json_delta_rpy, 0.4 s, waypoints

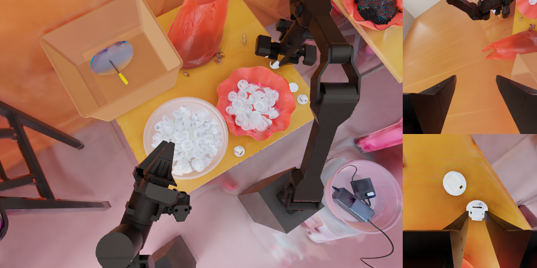R 375 -452 17, 6 13 -99, -65 -75 -13, 24. L 258 -2 299, 58 -80 13, 39 14 -91, 60. Camera 131 -5 796, 22 -13 -97, -54 -84 -1

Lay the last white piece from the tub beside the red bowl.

{"right": {"position": {"x": -0.3, "y": 0.2, "z": 17.8}, "rotation": {"roll": -0.1, "pitch": 0.1, "yaw": 0.0}, "grip": 0.30}, "left": {"position": {"x": 0.2, "y": 0.5, "z": 0.9}, "rotation": {"roll": 0.1, "pitch": -0.4, "yaw": 0.3}}}
